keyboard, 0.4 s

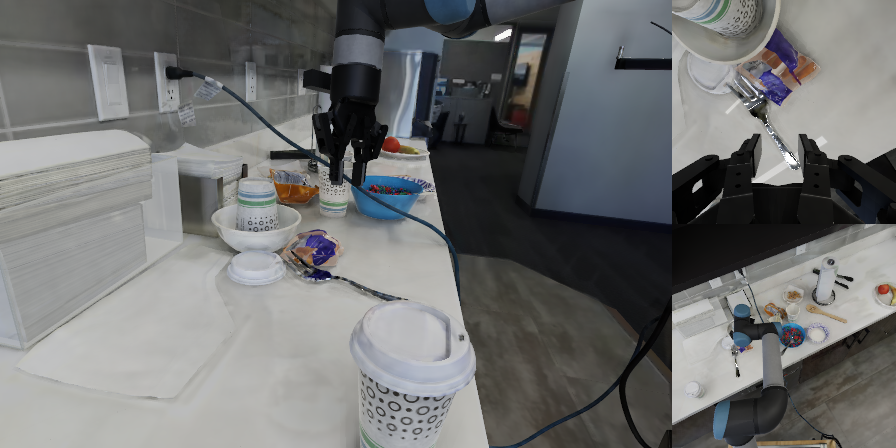R 29 140 590, -1 97 -23, 80 14 58, 34. Camera 296, 3 36 93, 100 -7 0

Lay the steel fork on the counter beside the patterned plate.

> d9 f46 s53 i9 q20 j2 x1
